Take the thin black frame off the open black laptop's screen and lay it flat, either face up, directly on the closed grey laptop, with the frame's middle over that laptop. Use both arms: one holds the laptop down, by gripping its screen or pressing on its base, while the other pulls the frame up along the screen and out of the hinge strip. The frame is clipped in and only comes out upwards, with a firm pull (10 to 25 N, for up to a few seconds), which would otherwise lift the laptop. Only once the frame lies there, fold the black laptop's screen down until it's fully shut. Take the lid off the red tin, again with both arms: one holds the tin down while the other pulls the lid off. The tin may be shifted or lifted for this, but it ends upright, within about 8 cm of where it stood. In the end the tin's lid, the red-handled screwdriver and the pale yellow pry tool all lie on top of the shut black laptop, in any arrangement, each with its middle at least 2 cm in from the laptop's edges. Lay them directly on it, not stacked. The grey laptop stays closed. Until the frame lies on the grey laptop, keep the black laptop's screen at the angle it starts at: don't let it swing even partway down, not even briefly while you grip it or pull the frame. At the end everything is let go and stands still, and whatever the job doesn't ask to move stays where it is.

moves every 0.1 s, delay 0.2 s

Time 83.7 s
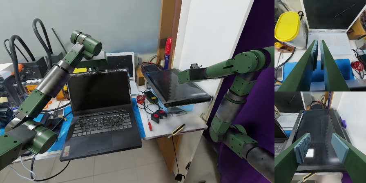C532 R554571386485558580598501518046e588606341 L442572425493571570599495515006e416572316 E488533

R503503493500505498500 L503494488502500500500e491505500
R501503493500504499500e523482505 L501494488
R499503492500504499500 L502494488
R499503494501502501500 L502493489501500501500
R499502497 L501496494
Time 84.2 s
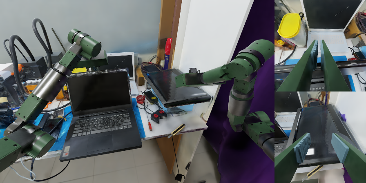C532 R553574382491559580599501511046e604598345 L443569418494569572599494514006e414575316 E488533

hold
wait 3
R499499500e498500500
R497498500502500500500e494502500
R493496501503500499500e488505499
R489495501504500499500e481508499
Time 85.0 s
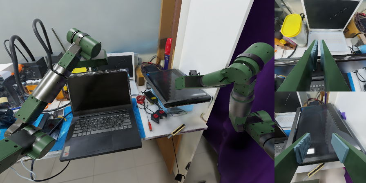C532 R553574381492557582600501509046e602599344 L444568417493569572599495514006e414576316 E488533

R486494501506500500500e475511497
R485493500506501500500e471513495
R484492499506501500500e466514494
R484492498506502500500e463515491
R486492495506503501500e461516489
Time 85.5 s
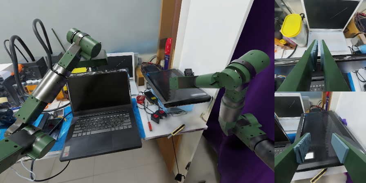C532 R546570382494548588600499508046e588604342 L444568417493569572599495514006e414576316 E488533

R488492493506503501500e458517486
R491494491505504501500e457517483
R493496488503506501500e455515480
R496497486502506501500e455514478
R500499484501506502500e457513475
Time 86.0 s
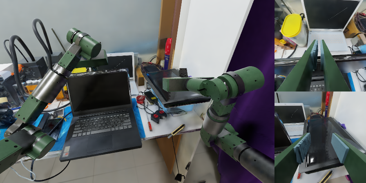C532 R541567378500540592600499500046e570612335 L444568417493569572599495514006e414576316 E488533

R503502483499507502500e459512474
R505505482498507501500e460510473
R507507481497507501500e463508472
R509509480496507501500e466506472
R509510480495506501500e470504474
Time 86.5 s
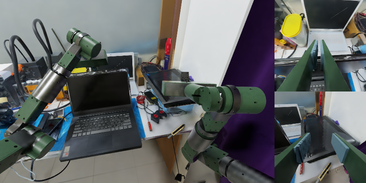C532 R544568369511541591599500488046e549617323 L443568417493569572599495514006e414576316 E488533

R508511482495506501500e474503476
R508510484495505501500e478502479
R507509486495504501500e482500483
R505507489496503501500e487500487
R502504494e493500492
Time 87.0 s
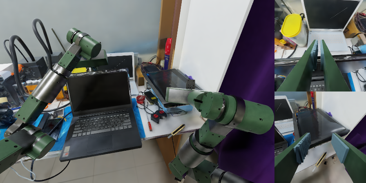C532 R548573360520549585597500477046e536619312 L443568417493569572599495514006e414576316 E488533

R501501498e498500497
hold
hold
hold
hold
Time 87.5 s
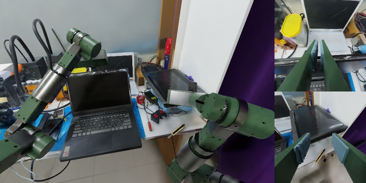C532 R549574359520550584597500477046e533619309 L443568417493569572599495514006e414576315 E488533

L501498494
L503496489501500499500
Re488502483 L503496487
Re486502481 L503496487
R498501499 L503496487501501500500
L502496487
L503497487
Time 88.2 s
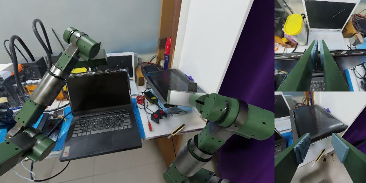C532 R549574359520551584597500477046e530620305 L445565410494567574599494514006e414579315 E488533

L503497487
L503498487501501500500e493503500
L502499486e492505499
Re496500494 L503499486
Re496500495 L503500486500501499500
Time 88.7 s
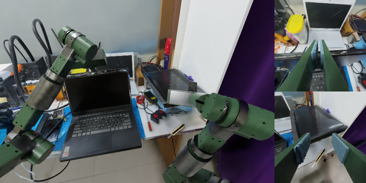C532 R549574359520550584597500477046e530619305 L446563404495565575599493513006e412581315 E488533

L503500486
L503500485500501500500
L503500485
L503501487500501500500
L503502487500501499500
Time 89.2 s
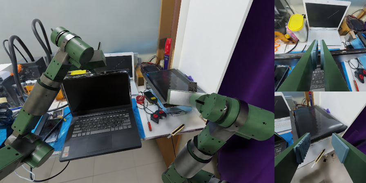C532 R549574359520550584597500477046e529619304 L447562397496564576599492512006e412584314 E488533

L503503486500502499500e494505499
L503504485e493504499
L504504485499502499500
L503504485
L503504485499501499500
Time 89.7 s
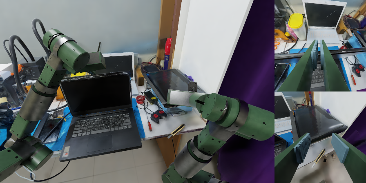C532 R549574359520550584597500477046e529619304 L449561389499563578599490509006e411586313 E488533

L503505485499502499500
L503505487
R500504500500502500500 L503506487499501499500e492503499
R500508499499504500500 L503507486499501499500e490503499
R500510499498504500500 L503507486499502499500
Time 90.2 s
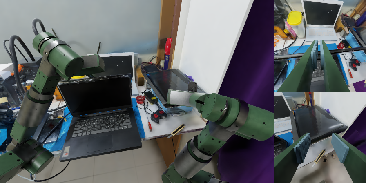C532 R549574359521550584597500476046e529620303 L450562383502563578599488507006e411589313 E488533

R499510500499504501500 L503508486
R499510500499505501500 L503507486499501499500
R500510499499505500500 L503507486499502499500
R500510499499504500500 L503506486e491503499
R499510499499504500500 L503505487500501499500e489501500
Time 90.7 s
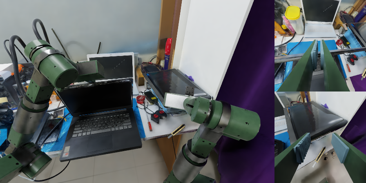C532 R548580358527552581595501468046e531624300 L452565375506563577599486504006e409592312 E488533

R499510500499504500500 L502505488500502499500
R499510500499504501500 L502507488
R500510499499504501500 L502508488500502499500
R500509499499504500500 L502508488e490505498
R499510499498505500500 L502508488500502498500e488503498
